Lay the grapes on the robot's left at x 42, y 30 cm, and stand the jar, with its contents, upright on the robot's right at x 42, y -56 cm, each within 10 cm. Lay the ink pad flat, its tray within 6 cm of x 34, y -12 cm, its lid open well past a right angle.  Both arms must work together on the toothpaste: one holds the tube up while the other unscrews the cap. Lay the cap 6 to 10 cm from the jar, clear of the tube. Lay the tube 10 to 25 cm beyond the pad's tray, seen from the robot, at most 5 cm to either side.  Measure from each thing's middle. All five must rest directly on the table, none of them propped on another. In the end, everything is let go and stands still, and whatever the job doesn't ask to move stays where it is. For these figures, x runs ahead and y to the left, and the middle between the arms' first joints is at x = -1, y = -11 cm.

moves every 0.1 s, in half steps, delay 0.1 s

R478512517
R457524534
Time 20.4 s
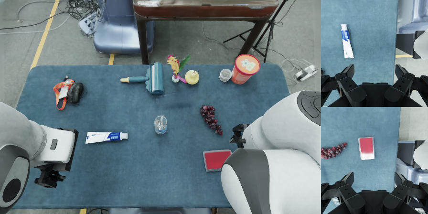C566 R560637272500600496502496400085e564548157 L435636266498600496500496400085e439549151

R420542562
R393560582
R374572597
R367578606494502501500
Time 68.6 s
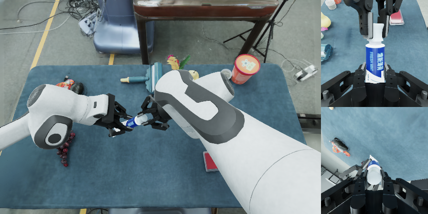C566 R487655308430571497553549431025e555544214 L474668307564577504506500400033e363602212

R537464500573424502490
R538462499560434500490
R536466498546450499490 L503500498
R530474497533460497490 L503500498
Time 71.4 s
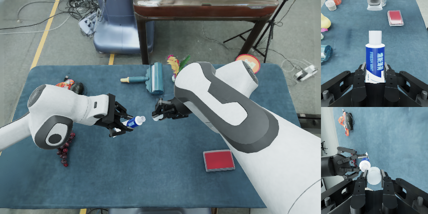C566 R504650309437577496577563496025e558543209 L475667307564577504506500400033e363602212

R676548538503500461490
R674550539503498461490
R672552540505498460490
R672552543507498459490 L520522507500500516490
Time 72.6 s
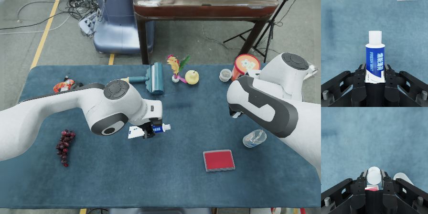C566 R585675322495600498600505501025e568549225 L497687308522597497503496400033e392587243

R598622515504498491490 L536574546509494543490
R579618510504496495490 L517572538508494523490
R565608509503494498490 L500570528504494511490
R541590507504496500490 L490562522503494505490
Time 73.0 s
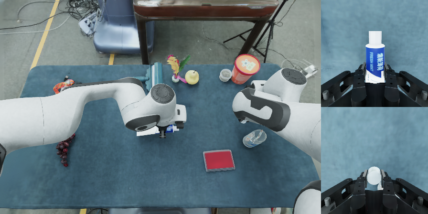C566 R599692322500600498600500500025e572555236 L505698312500600500503500400033e413585255

R522574506504496500490 L491556517
R507558505507496501490 L498538513
R499550503507496501490 L503522510
R496532505507496501490 L508508509
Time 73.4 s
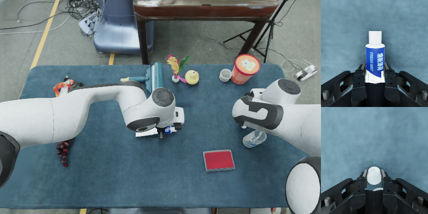C566 R604703320501600497600499500025e575561243 L503706313498600499504499400033e415589257

R497516506506496503490 L506500510
R497504506506498503490 L505498509
R498502508506498503490 L501500506
R498502508507498501490
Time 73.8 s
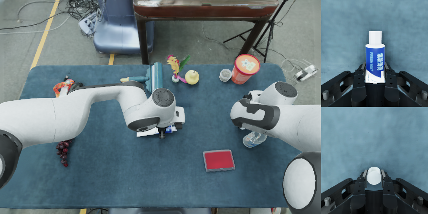C566 R604706320501600497600499501025e576562244 L505706314499600500505500400033e415590258

R498502508507498501490
R498502508507498501490
R498502504
R495502496
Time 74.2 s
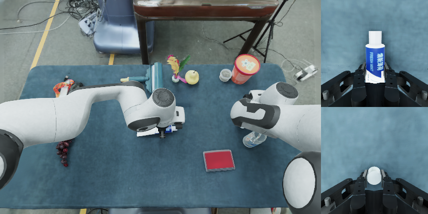C566 R604706322500600500600500501025e576562244 L505706314499600501506501400033e415590258

R495500496
R495500496
R495500496
R495500496
R495500496
R495500496500500500521 L497498499500500500527
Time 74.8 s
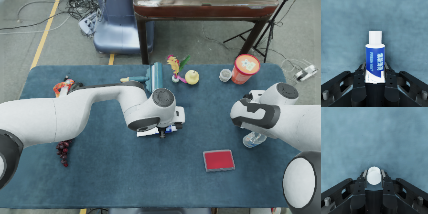C566 R604706322500600500600500501025e576562245 L505706314499600501506501400033e415590258

R495500496500500500521 L497498499500500500527
R495500496498500501521 L497498499500500500527
R497500495498500501513 L499498498500500500519
L498500497500500500509
